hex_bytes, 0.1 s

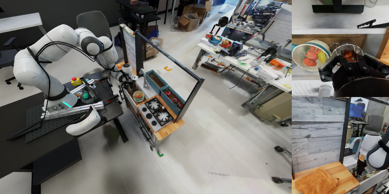R -168 935 801, 4 100 2, -54 0 84, 42. Camera 995, -1 81 59, 100 1 0

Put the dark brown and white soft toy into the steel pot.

8077FE78E80080080087B
